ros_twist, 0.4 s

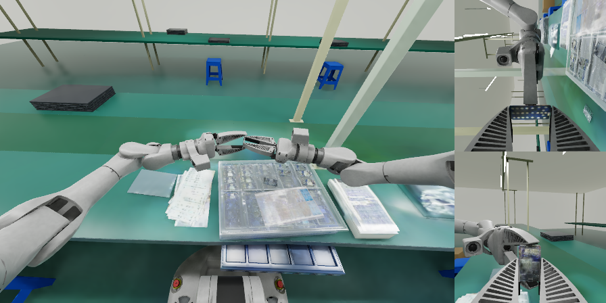R 524 -63 246, 28 96 0, 96 -28 0, 31. L 530 -42 247, 27 -96 1, 1 -1 -100, 60. Base. Camera 52 25 651, 72 -1 -70, 0 -100 2

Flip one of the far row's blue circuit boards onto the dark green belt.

right_twist: {linear: {x: 0.000, y: 0.000, z: 0.001}, angular: {x: 0.00, y: 0.00, z: 0.00}}
right_gripper: {position: 0.044}
left_twist: {linear: {x: 0.000, y: 0.000, z: 0.000}, angular: {x: 0.00, y: 0.00, z: 0.00}}
left_gripper: {position: 0.054}
cmd_vel: {linear: {x: 0.000, y: 0.000}, angular: {z: 0.000}}
